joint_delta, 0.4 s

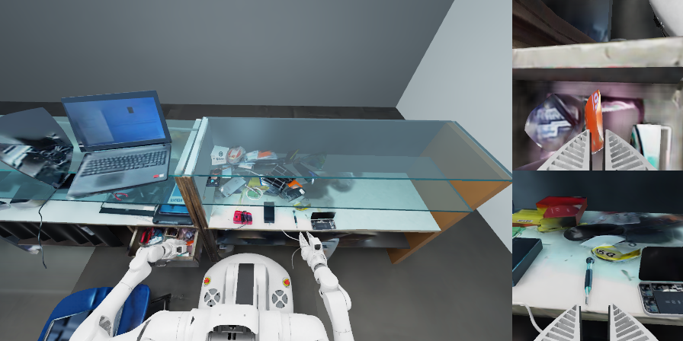R joints -111 -23 35 -155 46 -57 -4, 455 -319 476, 88 9 -48, 10 -99 1, 26. L joints 103 67 -13 -112 13 11 -45, 466 388 283, 50 -17 -85, -87 -6 -49, 12. Camera -73 -58 1569, 68 1 -74, 1 -100 0

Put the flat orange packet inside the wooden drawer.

R500500500500500500500502 L395524591561461477448519
